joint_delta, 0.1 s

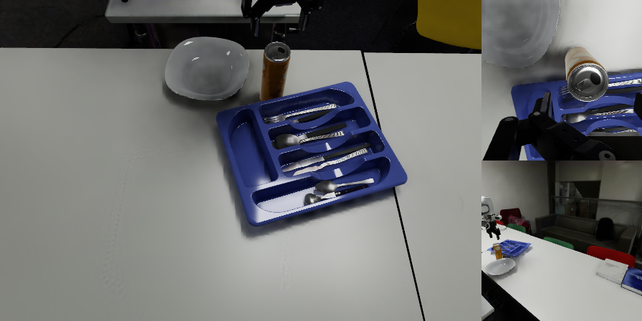R joints 10 -4 10 -140 1 136 10, 446 165 208, 0 -1 -100, -18 98 -1, 86. Camera 946 89 627, -46 0 -89, 0 100 0

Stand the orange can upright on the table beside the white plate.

R500510500496498513501501
